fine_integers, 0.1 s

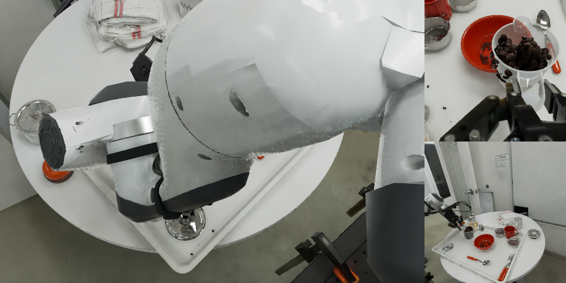R 535 111 172, 6 -71 -70, -100 -6 -2, 26. Camera 223 331 828, 35 -29 -89, -64 -77 0
53461,11057,17173,18131,-17133,7811,2551

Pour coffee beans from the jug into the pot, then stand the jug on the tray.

58194,10480,17147,18687,-17617,6989,22
